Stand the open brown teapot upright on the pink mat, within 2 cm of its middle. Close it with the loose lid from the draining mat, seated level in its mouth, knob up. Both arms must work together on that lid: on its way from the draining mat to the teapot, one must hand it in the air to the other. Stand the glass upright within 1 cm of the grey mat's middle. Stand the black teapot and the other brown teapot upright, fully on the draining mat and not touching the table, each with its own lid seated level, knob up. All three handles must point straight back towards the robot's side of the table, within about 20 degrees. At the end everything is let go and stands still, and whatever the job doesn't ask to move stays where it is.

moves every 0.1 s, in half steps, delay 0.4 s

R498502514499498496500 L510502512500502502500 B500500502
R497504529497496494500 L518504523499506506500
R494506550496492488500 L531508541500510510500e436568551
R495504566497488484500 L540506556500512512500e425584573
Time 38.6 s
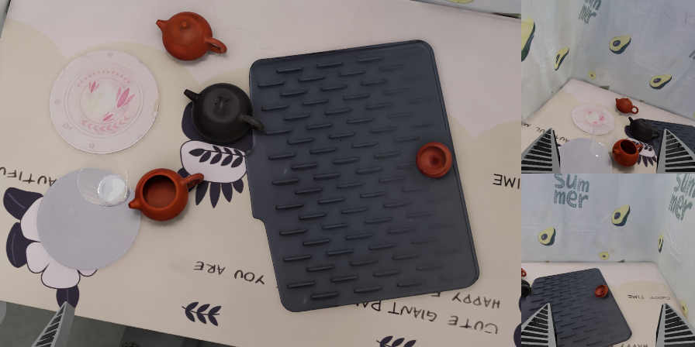C578 R562696233515536592599501483119e514657078 L432695255515535593596471496119e422657092 E500542

R495502568498488486500 L546504557500516512500
R493502568497488484500 L546502559502516512500
R492504572497486482500 L545504562502514512500
R492506574495486483500 L545506563500516514500
R496500549498492488500 L526500544502510510500
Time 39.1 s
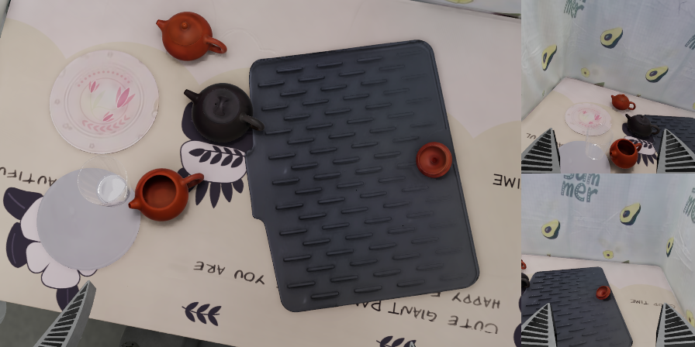C578 R561698242513538592599492490119e522669085 L438697263518537591597478490119e413668102 E500542

R496498549498492488500 L526498544502510512500
R494506560495488485500 L535508553500514514500
R496506574495486481500 L541508564501516516500
R500500549498492488500 L525500542502510512500
R500498549498490486500 L523500543502512514500e466510577
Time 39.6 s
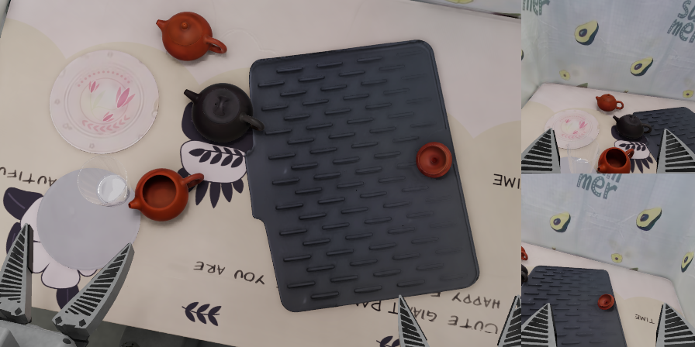C578 R559700257509540591598480499119e536685101 L448699275525539588597487478119e406684123 E500542

R496508560495486483500 L533510553501516518500e460506598
R497506567494486479500 L538508559501518518500
R500504571494486477500 L536504561501520520500
R500504575494484475500 L539508562502522524500
R506500558497490480500 L526504548501516518500
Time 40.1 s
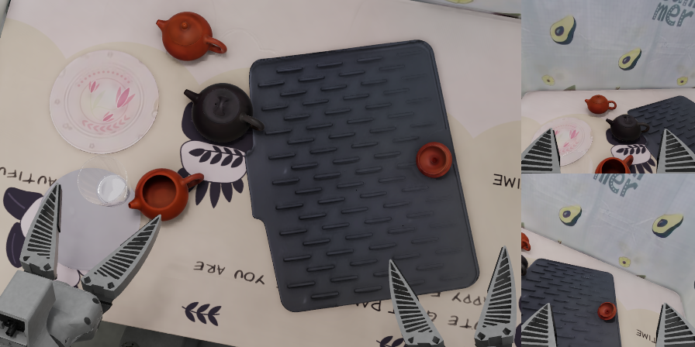C578 R557702270504543590594468510119e549692116 L456701287531543585594498467119e400690144 E500542

R505500556494488477500 L518502548502516522500
R498508563489484473500 L525508551501522528500
R510502569491482469500 L517506554499524533500
R513498565490484467500 L507502554499522533500
R511498555489484467500 L502500546499522533500
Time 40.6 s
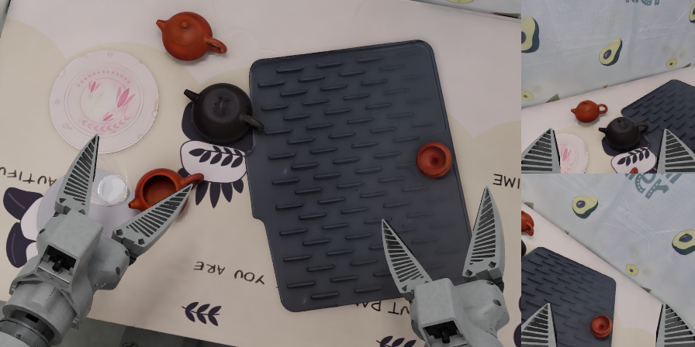C578 R555706285501548588585453524119e564692136 L466704299537549579587513452119e391687170 E500542

R514492550489484469500 L496500539497522533500e466410601
R517490544489486469500 L491500532495520533500e471402594
R516492538487486470500 L483496531495520533500
R517488532487486470500 L480492526495520531500
R519484529487486472500 L475488522495518531500
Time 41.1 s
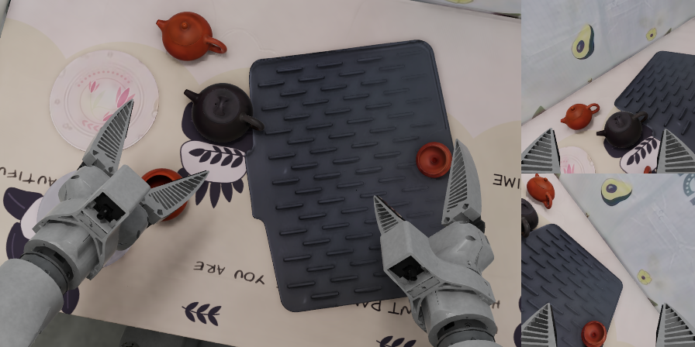C578 R552711298500558581566439544119e579684157 L472709308539561569568532434119e384673195 E500542

R518484521485486472500 L473488519493518532500
R517482515485488472500 L469482519493518530500
R516480512484488474500e510446559 L465478520493518530500
R513480508482486477500e505448554 L466476516493520530500
R504490499480484477500 L468474513492518528500
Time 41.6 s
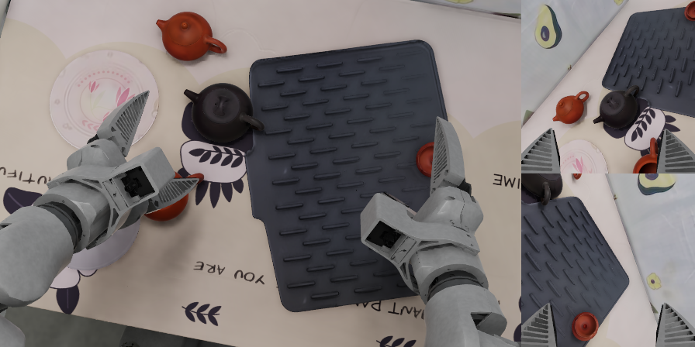C578 R552715302504570571541434563119e588670174 L471714309532577555542541419119e381650215 E500542

R506488497480484477500 L467472511492518526500
R505484493480486479500 L468478505488520524500
R505486491480486479500 L468478503486520525500
R504488487478484479500 L470478501486520525500
R503490483477484482500e497430545 L471482495484520523500
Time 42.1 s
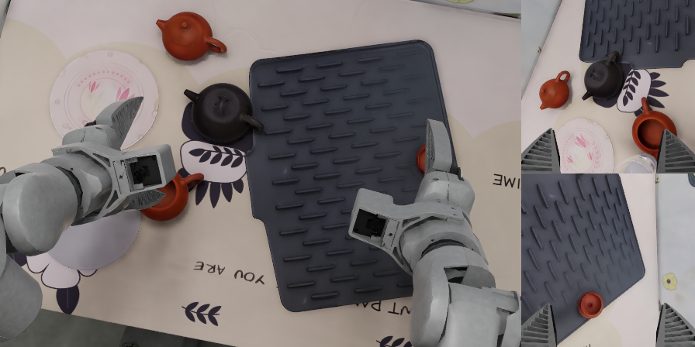C578 R554717299512581557518442579119e591657187 L463717306518590540516537408119e384628227 E500542

R503490481477484484500e497428541 L470486493483518521500e540430520
R505480491481486485500 L472488492485516519500e539436518
R503486493486490490500 L486478502490512512500
R500496488487492494500 L490486500491510510500
R499500484487494494500e493458521 L487496492489510510500
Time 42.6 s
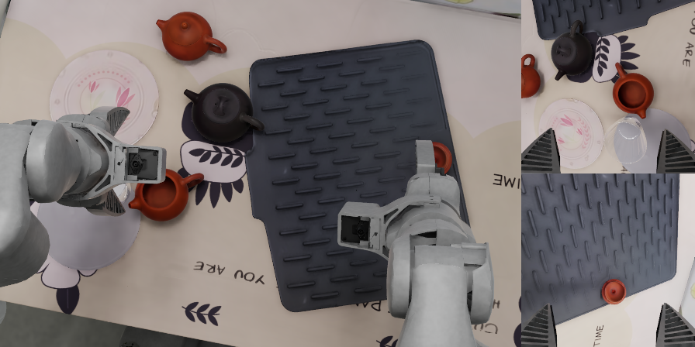C578 R555720292520590539498460592119e590644197 L453718301502598521492521403119e391613233 E500542

R500500486487494494500e493452521 L487496494491508508500e527464506
R501484506495494495500 L490496500493506505500e527460504
R500490502495496497500 L495486509497506505500
R499500494495498497500 L499490506
R501500494493496497500e494464513 L495498495496504503500
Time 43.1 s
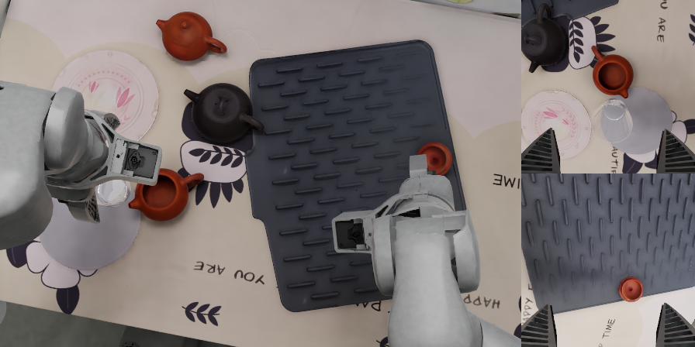C578 R556720287524593528488475596119e589635203 L448717298493599509481508402119e398604236 E500542

R501500492493496497500e494456513 L491500493495504505500e523472502
R501484506497496496500 L491500495495504505500e531466503
R499490504 L502486510
L504490510
hold
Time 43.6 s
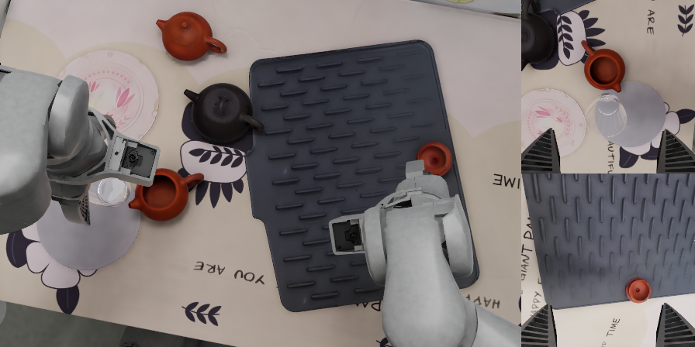C578 R556721285526594523484481597119e588629205 L446717297490599504477502403119e402599237 E500542

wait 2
B505500500
B510500500
B515500499
B518501499
B520501499
B521501499
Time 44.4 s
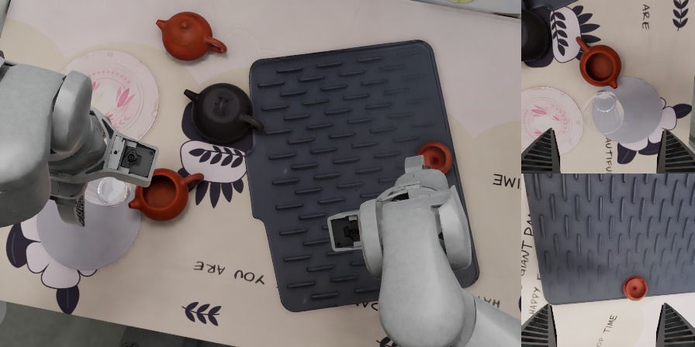C578 R556719286527594522483482597119e587626207 L445717297488599504475501403119e405595238 E500542

B521501499
B522501499
B522501499
B522501499
B522501498
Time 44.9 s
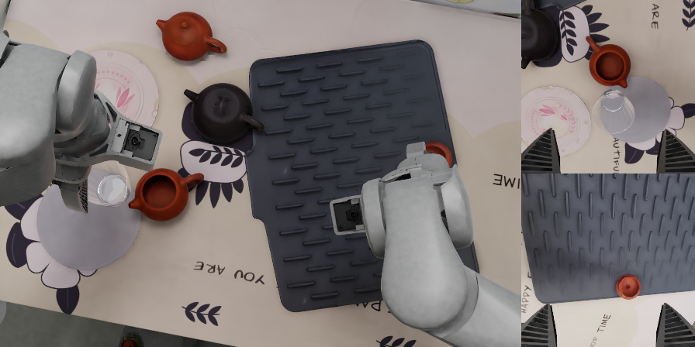C578 R557719291527594522483482597119e588626212 L446717302488599504475501403119e406595242 E500542

B521501498
B521502498
B521502499
B521502499
B522502499
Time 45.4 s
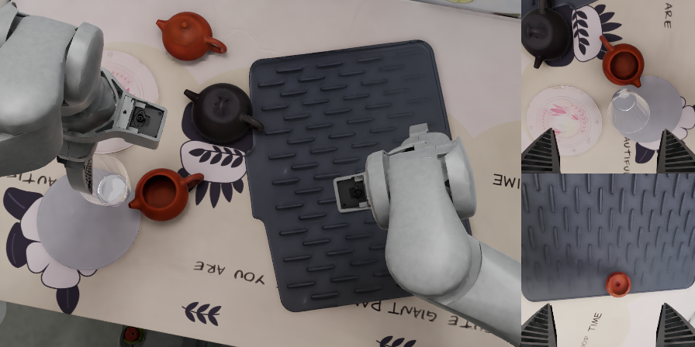C578 R558719297527594522483482597119e589626218 L447717309488599504475501403119e407595249 E500542

B522502499
B522502498
B522502498
B521502498
B521502498
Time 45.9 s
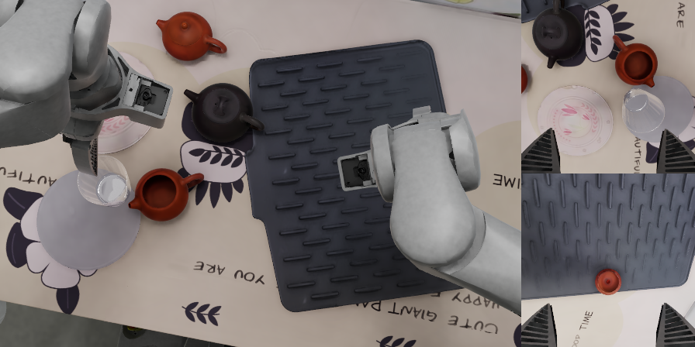C578 R559719303527594522483482597119e590626224 L449717315488599504475501403119e409595255 E500542

B521502499
B521502499
B522502499
B522503498
B522503498
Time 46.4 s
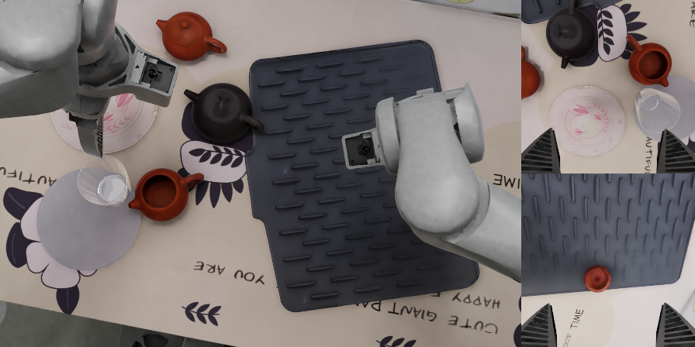C578 R561719309527594522484482597119e591626229 L450717321488599504475501403119e410595261 E500542

B522503498
B521502499
B521502499
B521502499
B521502498
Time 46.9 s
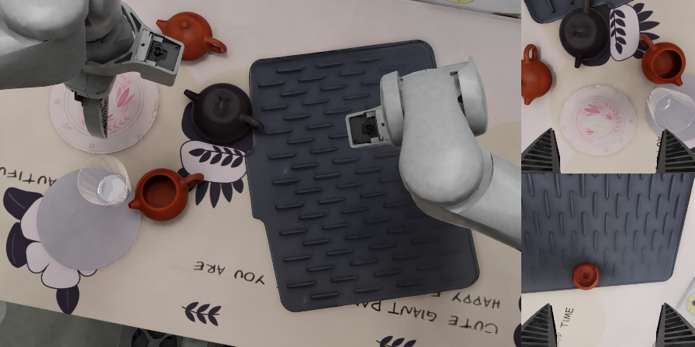C578 R562719315527594522484482597119e592626235 L452717327488599504474501403119e411595268 E500542

B522502498
B517502499
B512502499
B507502499
hold
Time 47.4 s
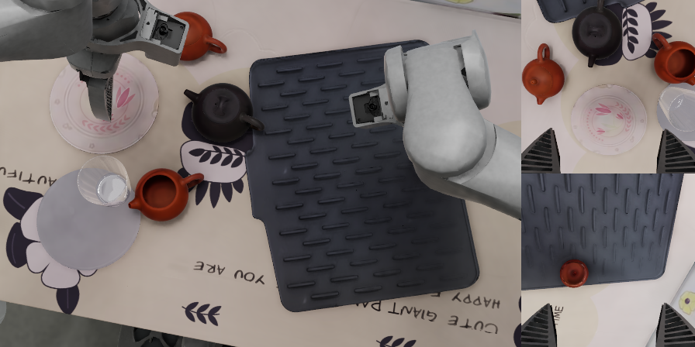C578 R563719321527594522484482597119e593626241 L453717334488599504474501403119e412595274 E500542

hold
hold
hold
L497504486
L495508470500498502500
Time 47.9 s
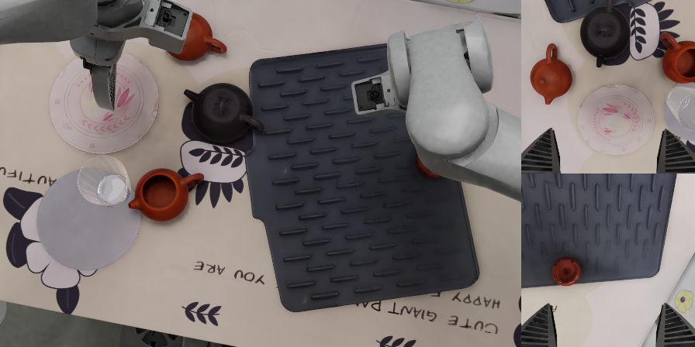C578 R564719324527594522484482597119e593626244 L454717337488599504474501403119e412595277 E500542

L488516447498494502495
L486520435498492502495e484486491
L485520438499494504500e488484490
L486512444503496504500
L486516435500494502500
L483522428498492502500
L489516453
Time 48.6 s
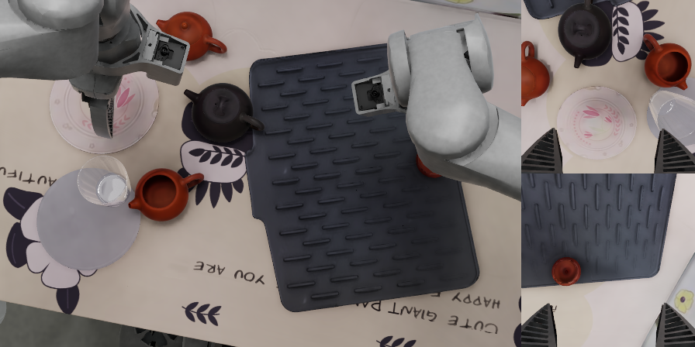C578 R564719324527594522484482597119e593626244 L452721326487599502477499403114e409595276 E500542

L490516457498496502494
L490514457500496502494
L489516453e493502497
L493514461498496502500e498498498
L494506477
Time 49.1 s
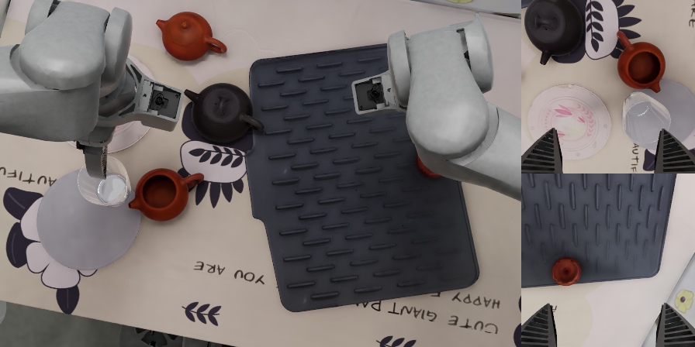C578 R564719324527594522484482597119e593626244 L449724313484599503481500402112e405595275 E500542

L497504482
L496506478
L497506482500498500500
L497506484
L497506484e506490501
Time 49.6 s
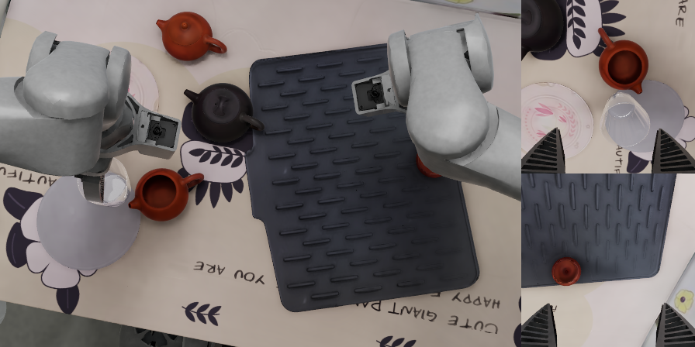C578 R564719324527594522484482597119e593626244 L447727305483598502484499401108e404596274 E500542

L497506484e510486500
L501498494502500500500
L501498496
L499500496
Le507494503
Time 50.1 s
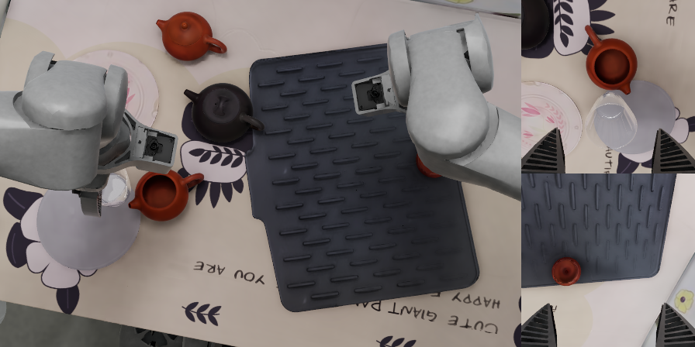C578 R564719324527594522484482597119e593626244 L446729301483598501485499401108e403596274 E500542

Le509494502
L502498502
hold
hold
hold
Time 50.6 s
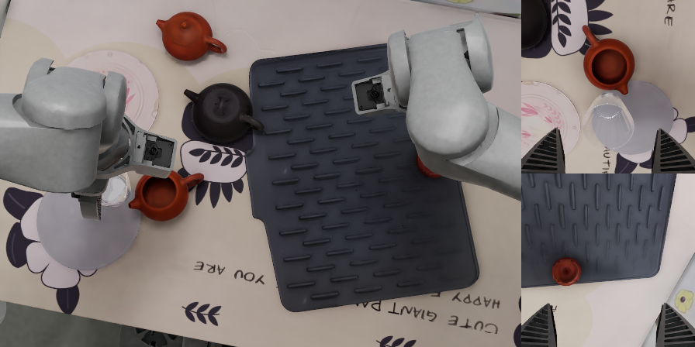C578 R564719324527594522484482597119e593626244 L446729300483598502485499401108e403595274 E500542

hold
hold
hold
hold
hold
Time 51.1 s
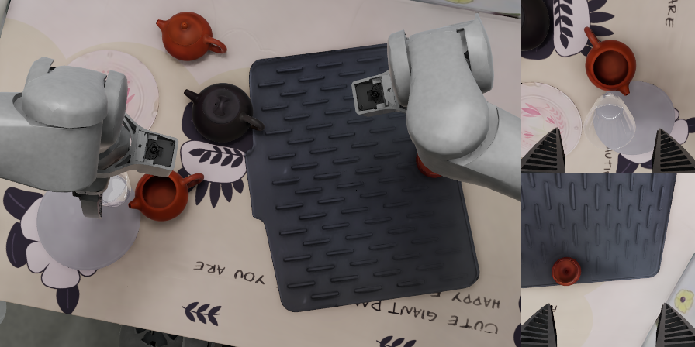C578 R564719324527594522484482597119e593626244 L446728300483599502485500401108e404594274 E500542

L498508500
L496520501
L492538499
L490546500e514516510
L492536499e516506509
L501524504
L501522506
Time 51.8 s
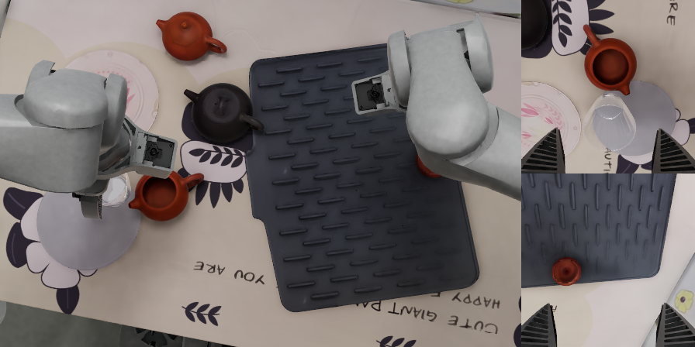C578 R564719324527594522484482597119e593626244 L445731300483598502485500401108e404595274 E500542

L496522499
L498518498
L498514502e518496507
L500510502500500502495e515494505
L505498507500500500495
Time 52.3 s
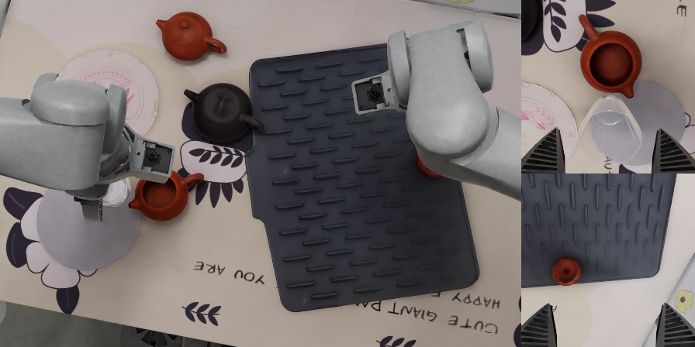C578 R564719324527594522484482597119e593626244 L444738300483598502486499401108e406598276 E500542

L503498504500500500494
L498502502500500500494
L501500504502500500494
L501500504502500500494
L500500500500500500494
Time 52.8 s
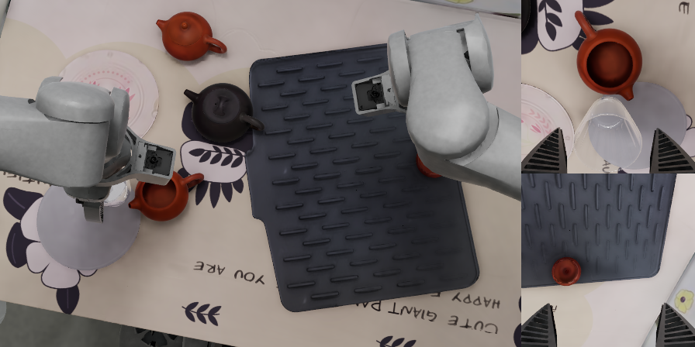C578 R564719324527594522484482597119e593626244 L443741300482598501486499401102e408598276 E500542

L500502500500500500494
L500500500500500500494
L500500500500500500494
L500500502500500500494
L500500502500500500494
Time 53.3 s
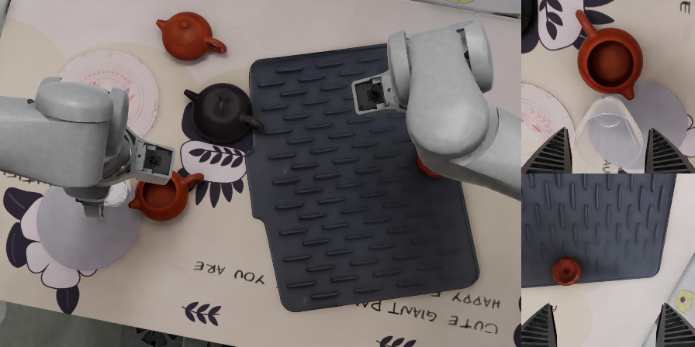C578 R564719324527594522484482597119e593626244 L443741300482598502486499401090e407598276 E500542

L500500500500500500494
L500500500500500500495
L500500500500500500495
L502494500500500500507
L500488500
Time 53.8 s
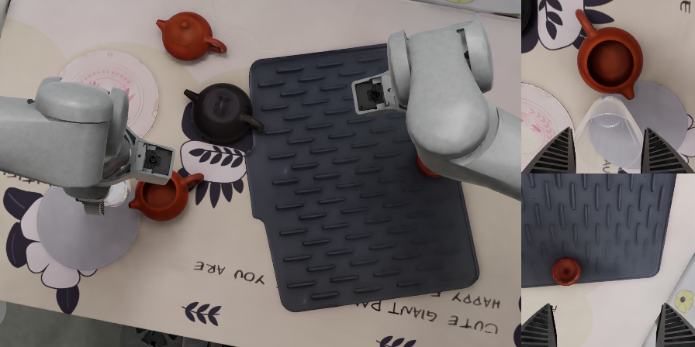C578 R564719324527594522484482597119e593626244 L443741300482598502486499401081e407598276 E500542

L500482500
L500482500e508472497
L498488498e510478498
L503492506
L501498504
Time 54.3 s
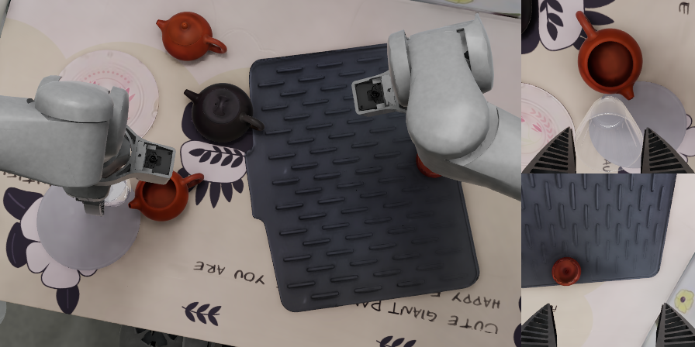C578 R564719324527594522484482597119e593626244 L444740300482598502486499401081e407597276 E500542

hold
hold
hold
hold
hold
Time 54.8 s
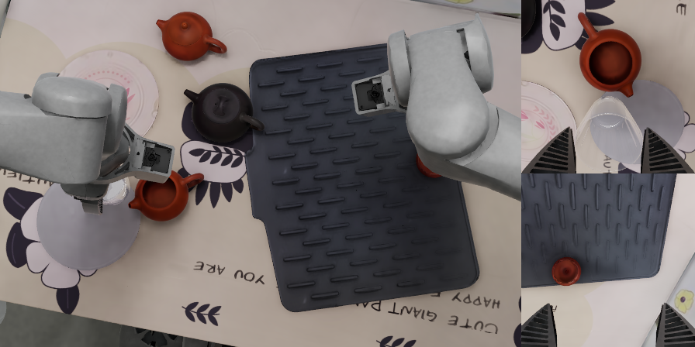C578 R564719324527594522484482597119e593626244 L443738300482598502486499401081e408594276 E500542

hold
L497500494
L494500491
L486498480
L479498475
L474500468e483482487
L474500468e486480488
L487494486
L490498488
L489502484
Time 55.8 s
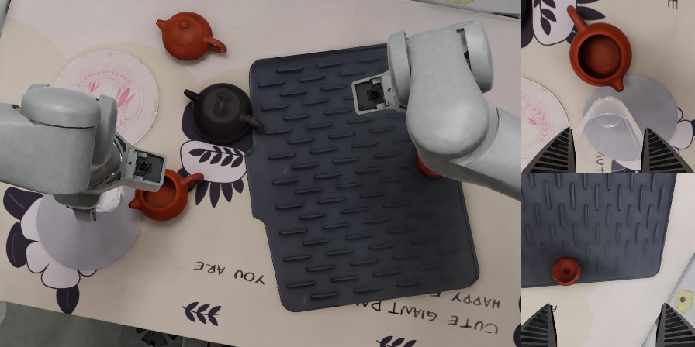C578 R564719324527594522484482597119e593626244 L440738296482598501486499401081e406594275 E500542

L489502484
L490502490e504484497
L490504492e510482498
L498502500
L498504498
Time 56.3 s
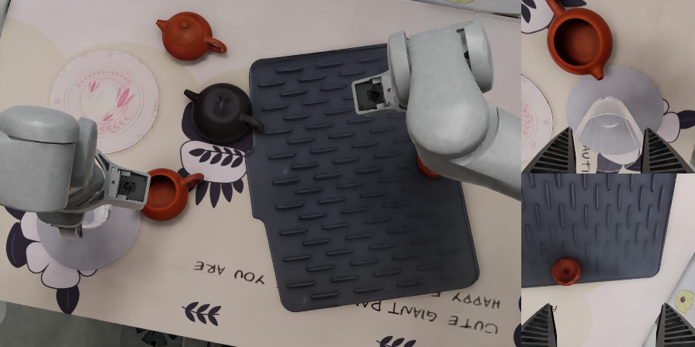C578 R564719324527594522484482597119e593626244 L436738291482598501486499401081e403592273 E500542

L497506492
L499508492
L499510494e513494504
L501508494e513492504
L503500504
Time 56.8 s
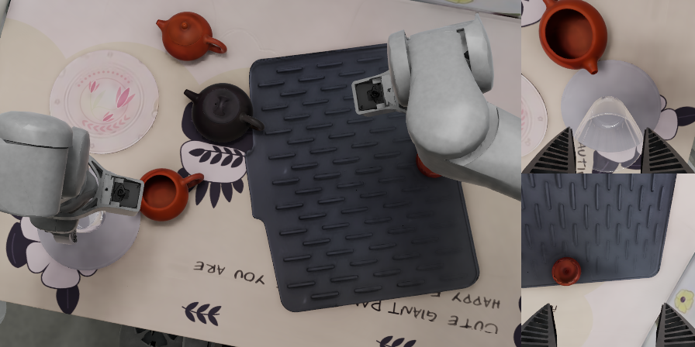C578 R564719324527594522484482597119e593626244 L434739290482598502486500401081e403590272 E500542

hold
hold
hold
R506504501499502504500 L500500502500500500523
R513508504499504508500 L500500502500500500523
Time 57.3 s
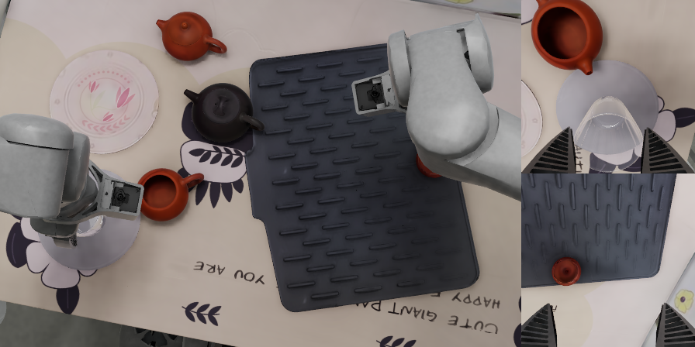C578 R564719324527594522484482597119e594626244 L434741289482598502486499401081e405590273 E500542

R523520506497510519500 L500500500500500500515
R534530506495514525500e526498475
R544534506493516528500e526496475 L502490500e509482496
R546520516495516525500 L502480500e509472494
R535514514497512519500 L509456506
R523518504496508513500 L515442503
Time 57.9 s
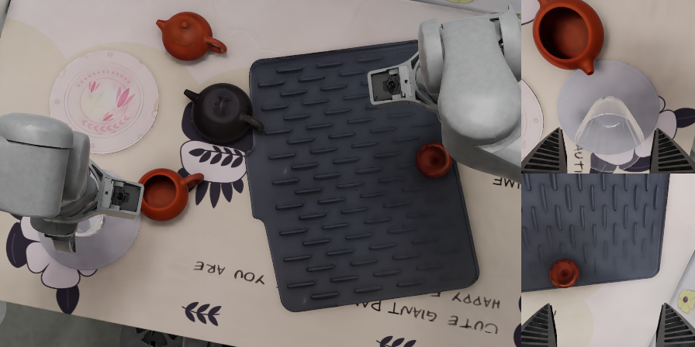C578 R567721324519596519490483598119e596627241 L434741289482598502486499401103e405589273 E500542

R508510499497504507500 L530448519499502496500
R502506498e502486502 L545462534499504494500
R495504497e500482502 L556482551501504492507
R499492508 L558496552501504492507
R499494506 L553506547499504492505
